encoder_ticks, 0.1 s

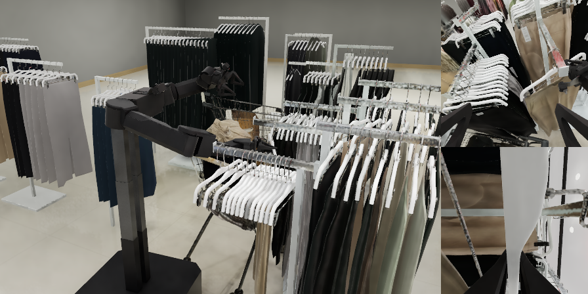R joints -80 13 107 -74 3 -21 51, 655 12 1183, 98 19 -1, 1 0 100, 13. L joints 105 -54 -83 136 49 60 -82, 418 211 1406, 93 -2 -37, -15 -93 -34, 99. Camera 971 -1613 1793, -31 89 -34, 94 33 0
1133,2199,3263,1210,2086,1813,2626,13,3243,1428,1106,3599,2607,2729,1113,99

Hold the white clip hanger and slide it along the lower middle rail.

1128,2218,3271,1165,2100,1806,2614,0,3243,1428,1106,3599,2607,2729,1113,99
